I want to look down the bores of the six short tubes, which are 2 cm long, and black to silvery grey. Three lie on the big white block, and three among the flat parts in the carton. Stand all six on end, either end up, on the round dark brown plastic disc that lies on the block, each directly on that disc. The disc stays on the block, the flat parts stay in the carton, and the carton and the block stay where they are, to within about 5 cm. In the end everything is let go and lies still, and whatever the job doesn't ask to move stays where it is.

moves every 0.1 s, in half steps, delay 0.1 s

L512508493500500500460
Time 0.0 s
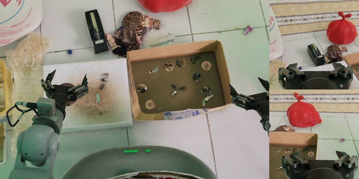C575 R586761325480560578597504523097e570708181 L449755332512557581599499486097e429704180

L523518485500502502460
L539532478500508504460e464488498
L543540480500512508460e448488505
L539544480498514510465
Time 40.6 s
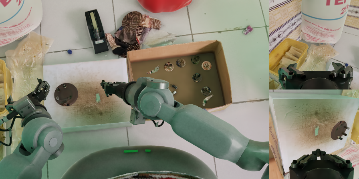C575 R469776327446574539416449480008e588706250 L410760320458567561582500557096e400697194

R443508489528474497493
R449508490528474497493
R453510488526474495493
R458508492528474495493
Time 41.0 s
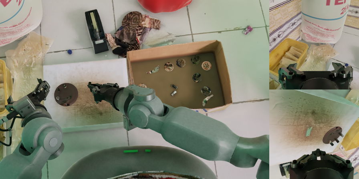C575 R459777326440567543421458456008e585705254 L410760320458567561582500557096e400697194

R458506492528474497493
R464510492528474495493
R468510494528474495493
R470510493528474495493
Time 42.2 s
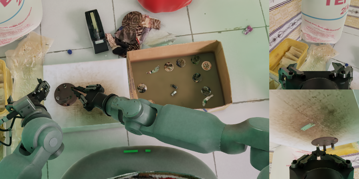C575 R444780324425551542449496414008e579701265 L410760320458567561582500557096e400697194

R492506498508494498493
R496502496
hold
hold
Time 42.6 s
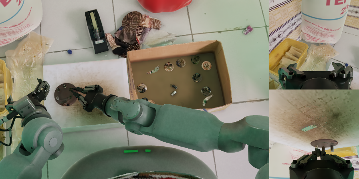C575 R443781323424550542452501412008e578701266 L410760320458567561582500557096e400697194

hold
R498506504
R498514506
R498520504
R498522502
R498518498
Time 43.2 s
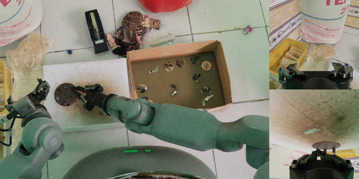C575 R443783325424549542452502412008e577701266 L410760320458567561582500557096e400697194

R498510498
R498504498498500502514
R498502496498500502514
R498502498500500500512
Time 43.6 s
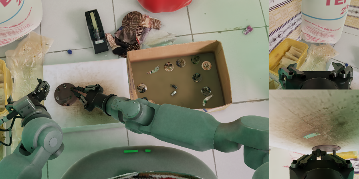C575 R443785325424549542452501412013e576702266 L410760320458567561582500557096e400697194

hold
R510486496
R521474489
R545466486498500496500
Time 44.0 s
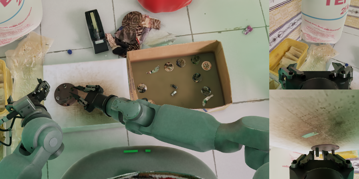C575 R444784324424549542453501412020e577701265 L410760320458567561582500557096e400697194

R561466481496500492500
R549474488
R551480487498500496500
R565484487498500494500
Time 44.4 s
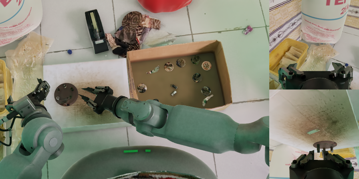C575 R453778320426553540453501412020e588697265 L410760320458567561582500557096e400697194

R574484488498502492500
R574488490498502492500
R574490488498500492500
R574494492498500492500
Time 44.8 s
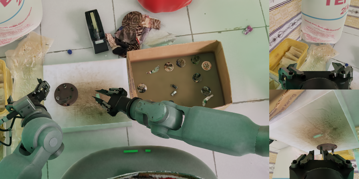C575 R466776318428557540452502412020e599693263 L410760320458567561582500557096e400697194

R576498492496502492500
R578500494496502492500
R574500498496500492500
R574504502496500492500
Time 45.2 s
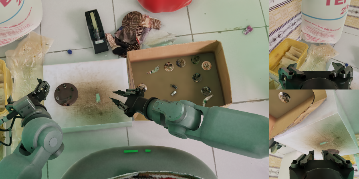C575 R481775317432562539452502412020e609687260 L410760320458567561582500557096e400697194

R576506504496502492500e541474478
R576508502496502490500e537476476
R575508508498502492500
R575510512498502492500
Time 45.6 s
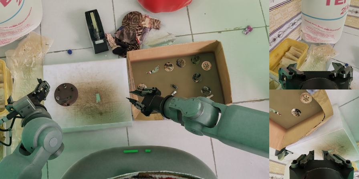C575 R494777317436567537452502412020e616681256 L410760320458567561582500557096e400697194

R575512514496504492500
R575516516496504490500
R577520520496502490500
R567518519496502492500
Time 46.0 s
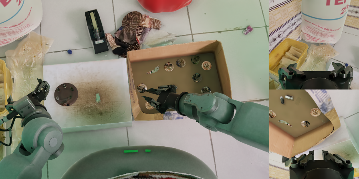C575 R508779319440571536451502413020e621676254 L410760320458567561582500557096e400697194

R567524521496504490500
R567528521496504490500
R551522518498502492500
R549524518496502492500
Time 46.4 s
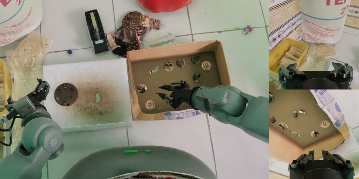C575 R520783323444576534449502414020e623674254 L410760320458567561582500557096e400697194

R551530518494502492500
R557538525496504490500
R549538524496504490500
R537538520494502490500
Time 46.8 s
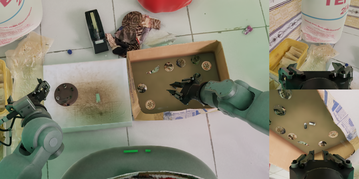C575 R530789327449580533448502415020e623673255 L410760320458567561582500557096e400697194

R531536520494502492500
R523536517496502492500
R521538515496504492500
R513536511496502494500
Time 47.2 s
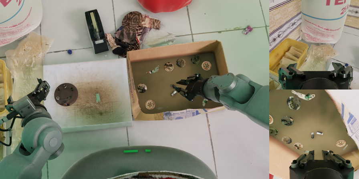C575 R536797330455584531447502416020e620675258 L410760320458567561582500557096e400697194

R511534511496502494500
R508532510496502494500
R504528508496502494500
R500518504
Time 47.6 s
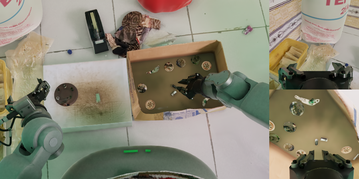C575 R538803332459586529445502416020e617677260 L410760320458567561582500557096e400697194

R498516502498500498500
R500516502498500496500
R500518502496502496500
R498510502
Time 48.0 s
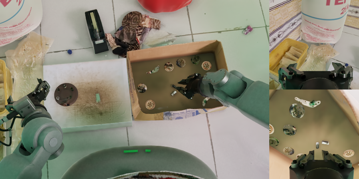C575 R538806333461588527445501417021e614679262 L410760320458567561582500557096e400697194

R498508504
R498512502498500498500
R498514502
R498510500
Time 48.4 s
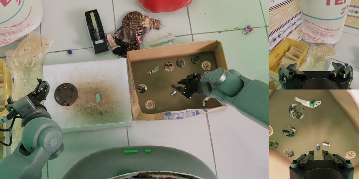C575 R538809333462589526444501417021e612680263 L410760320458567561582500557096e400697194

R500504500
hold
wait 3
R496508498500500498500
R496516498
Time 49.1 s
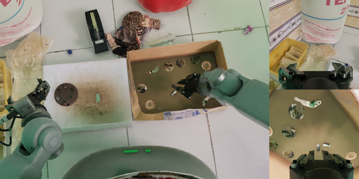C575 R538809334462589526444501417021e611681264 L410760320458567561582500557096e400697194

R496522498
R500522500
R500516502
R500510500
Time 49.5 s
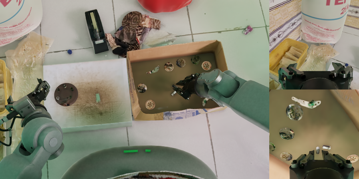C575 R537813334463589526444501417021e609683264 L410760320458567561582500557096e400697194

R500506500500502500479
R500504500500502500479
R500500500500500500487
R500498502500500500493
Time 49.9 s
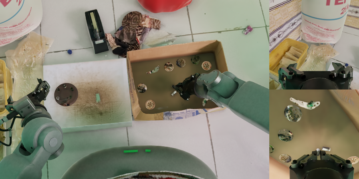C575 R537814333463589526444501417008e609683264 L410760320458567561582500557096e400697194

R500480502498502502493
R502462500498504504493
R498438500493514512493
R496428496485522521493
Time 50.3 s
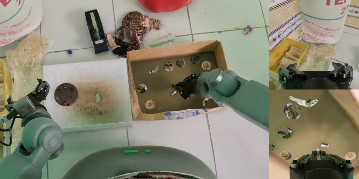C575 R536810333461589525442497419008e611681263 L410760320458567561582500557096e400697194

R484424497481524523493
R478426495481526523493
R462430492479524523493
R457438488479522523493
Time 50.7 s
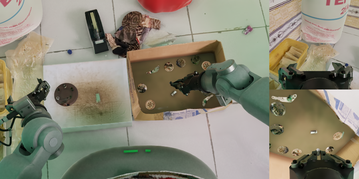C575 R532795331451585520430476432008e617678260 L410760320458567561582500557096e400697194

R447444491479522521493
R445450489475522521493
R437456489475520521493
R433462491475520519493
